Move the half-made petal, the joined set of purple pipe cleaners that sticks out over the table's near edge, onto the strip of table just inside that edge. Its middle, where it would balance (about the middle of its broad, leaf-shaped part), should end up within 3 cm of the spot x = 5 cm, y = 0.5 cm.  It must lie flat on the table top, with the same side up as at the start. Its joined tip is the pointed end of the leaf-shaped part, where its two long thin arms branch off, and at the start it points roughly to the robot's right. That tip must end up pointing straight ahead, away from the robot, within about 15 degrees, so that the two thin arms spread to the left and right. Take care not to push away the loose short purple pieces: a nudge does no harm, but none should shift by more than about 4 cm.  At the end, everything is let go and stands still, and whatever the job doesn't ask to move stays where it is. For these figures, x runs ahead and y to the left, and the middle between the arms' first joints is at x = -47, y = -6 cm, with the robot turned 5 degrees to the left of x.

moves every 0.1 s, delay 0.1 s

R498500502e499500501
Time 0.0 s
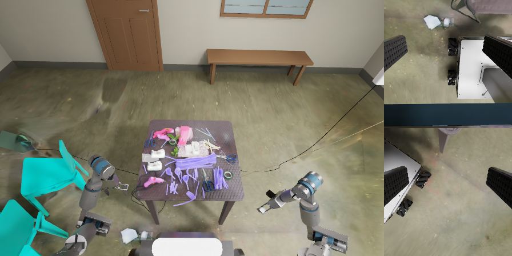C549 R602765346496597522582491556093e642740304 L401778364502600500600498500093e381746319

R492499509500501502500e494501505 L499498501
R483499517499501506500e488503509 L499499501
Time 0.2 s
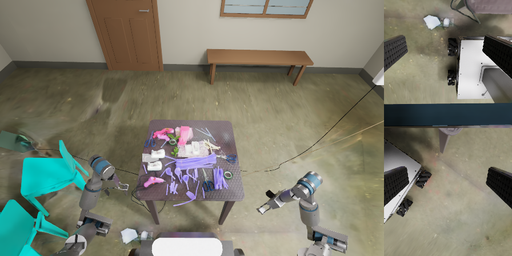C549 R601766346495597522582491556093e642740304 L401778364502600500600498500093e381746319

R474500524499501508500e483504513 L499499500
R466500531499501509500e477504517
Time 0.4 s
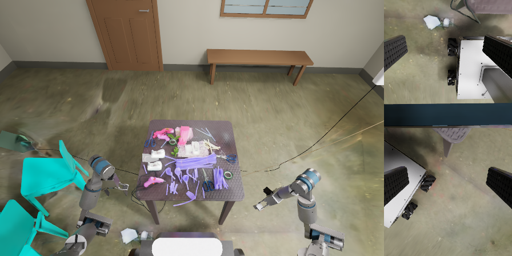C549 R594766352488597522583498555093e638741307 L401778365502600500600498500093e381746319

R459500536498501510500e471503521
R453502540497502511500e466502523
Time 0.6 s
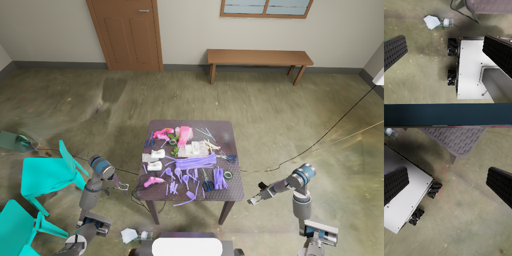C549 R586766360481596520584505555093e632742311 L401778365502600500600498500093e381746319

R449505542496502510500e462501523
R445508542495501509500e457499523
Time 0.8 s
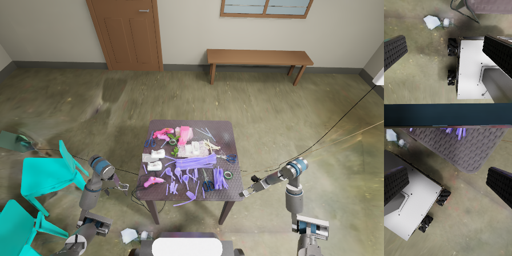C549 R575767369473595518584514553093e624743316 L401778364502600500600498500093e381746319

R440512540495501507500e453498522
R437518536494500505500e451495521
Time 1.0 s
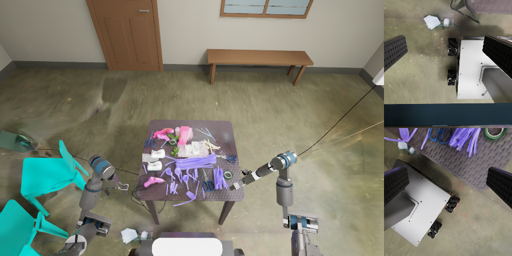C549 R562770379467593514583521551093e614743321 L401778364502600500600498500093e381746319

R437522531494499502500e449493518
R437526525495499499500e447491515
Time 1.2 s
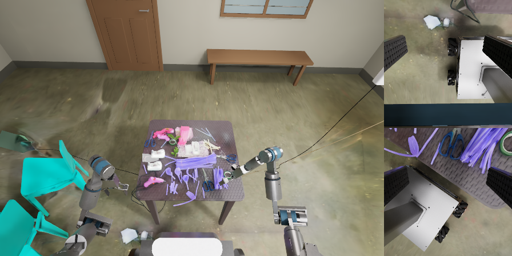C549 R551774384465593511583525551093e606742324 L401778364502600500600498500093e381746319

R438530517495497497500e447489512
R441533510496496495500e448487509
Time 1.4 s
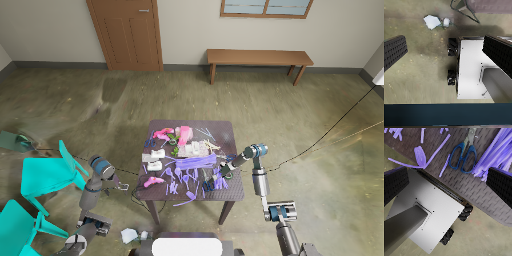C549 R534782390466594505582526551093e591740327 L401778364502600500600498500093e381746319

R446534504497495492500e449486505
R452534498498493490500e451484502
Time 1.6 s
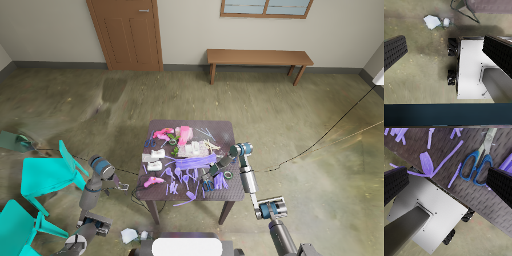C549 R522790391471596502582523553093e581737328 L401778364502600500600498500093e381746319

R458533493499493490500e454485499
R466531490500493489500e458485496
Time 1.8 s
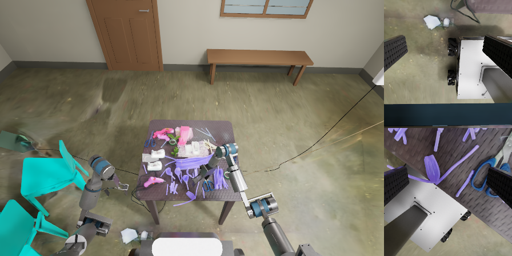C549 R513798390478598499580518557093e571734328 L401778364502600500600498500093e381746319

R474527489500492489500e462485495
R481523490501492490500e468487494
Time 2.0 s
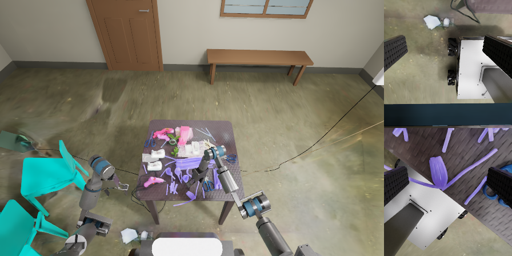C549 R508803388485599498579513560093e564732327 L401778364502600500600498500093e381746319

R486518490502493491500e474490493
R491514492502495492500e479491494
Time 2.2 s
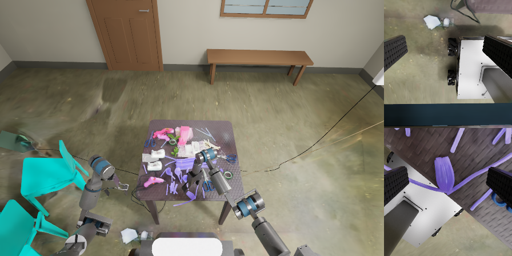C549 R503809385493600498575506566093e556729326 L401778364502600500600498500093e381746319

R495510495501496494500e485492496
R499504498501497496500e491495498
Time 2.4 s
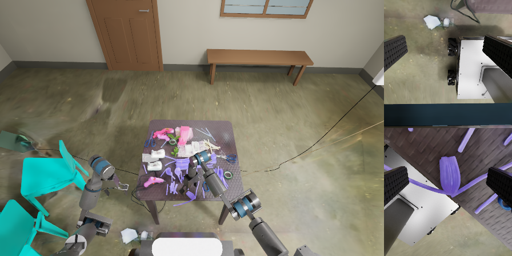C549 R502812383498600499573503568093e553727325 L401778364502600500600498500093e381746319

Re497499499
R502499501
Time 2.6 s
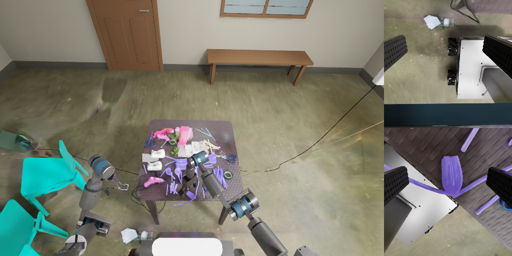C549 R502812383499600499573501568093e552727324 L401778364502600500600498500093e381746319

R502499501
R502498501
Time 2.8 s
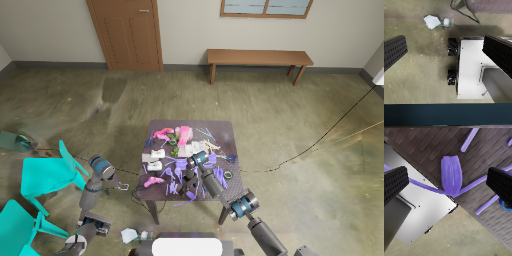C549 R502812383499600500573501568093e552727324 L401778364502600500600498500093e381746319

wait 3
R502503500500500500460
R503506499500500500460
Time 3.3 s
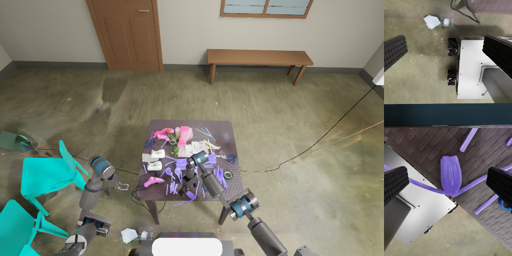C549 R502812383499600500573501569081e552727324 L401778364502600500600498500093e381746319

R503506499500500500469
R503504499500500500488
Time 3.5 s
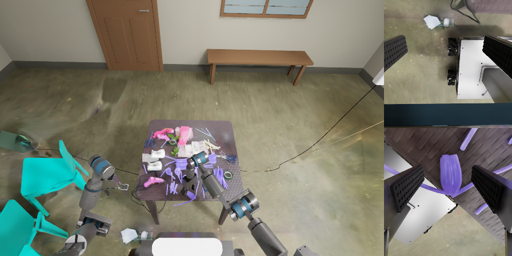C549 R502814383499600500573501569049e552728324 L401778364502600500600498500093e381746319

R503504499
R502505499
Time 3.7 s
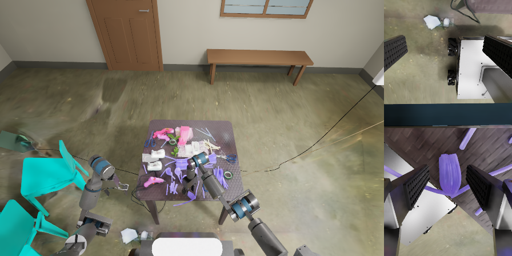C549 R503814383499600500573501569049e553729324 L401778364502600500600498500093e381746319

R502505500
R502504500
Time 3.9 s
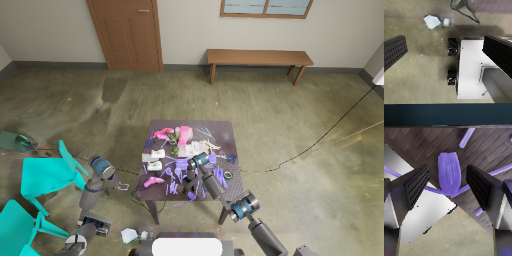C549 R503815383499600500573501569049e553730323 L401778364502600500600498500093e381746319

R502503500
R502503499
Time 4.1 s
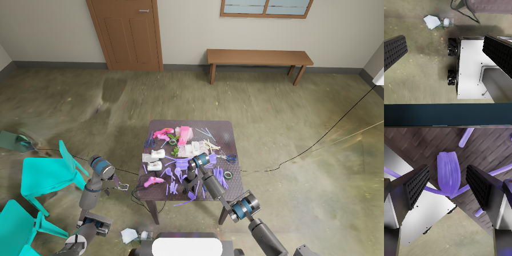C549 R504816383499600500573501569049e553730323 L401778364502600500600498500093e381746319

R501502499
R500502500
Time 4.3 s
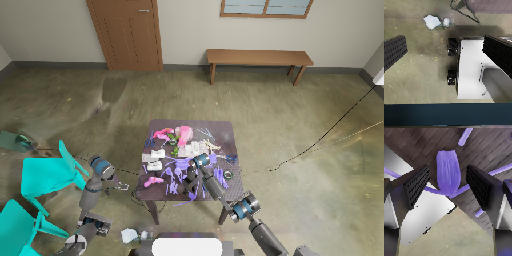C549 R504816382499600500573501569049e554730323 L401778364502600500600498500093e381746319

R500502500
R501502500
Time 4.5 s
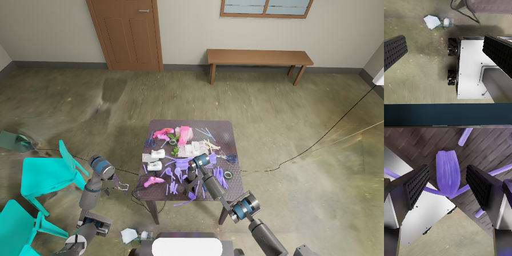C549 R504817383499600500573501569049e554731323 L401778364502600500600498500093e381746319

R501502500
R500503500
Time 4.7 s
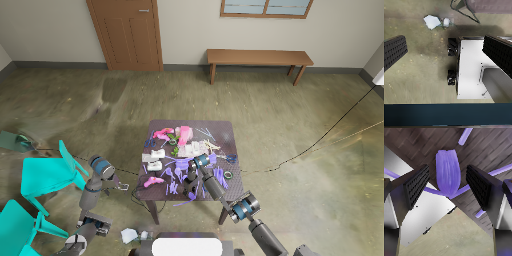C549 R504817382499600500573501569049e554731323 L401778364502600500600498500093e381746319

R500503500
R501502500
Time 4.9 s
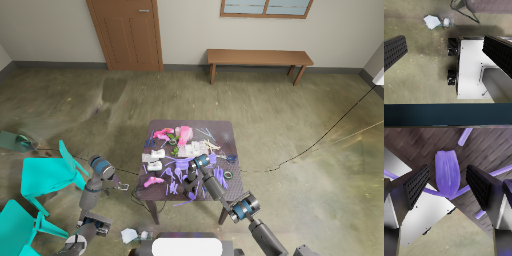C549 R504818383499600500573501569049e554731323 L401778364502600500600498500093e381746319

R501502500
R500502500
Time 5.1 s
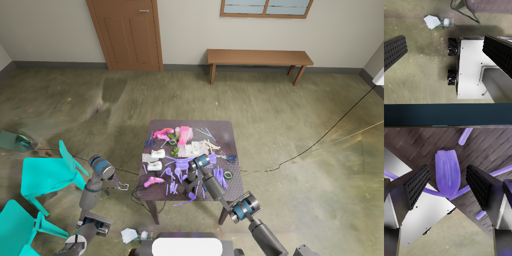C549 R504818383499600500573501569049e554731323 L401778364502600500600498500093e381746319

R500502500
R501502500
